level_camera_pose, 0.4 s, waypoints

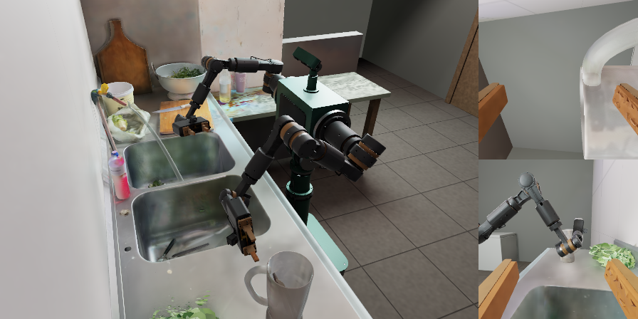R -161 729 1268, 47 -25 -85, -88 0 -48, 51. L 39 732 650, 32 -14 -94, 14 98 -10, 64. Camera 1271, 0 57 83, 100 0 0
R460682567547475415412500452051 L510683412532486406514598490064

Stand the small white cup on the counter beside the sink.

R460682567546475415412500452052 L509680415531487406514599491068
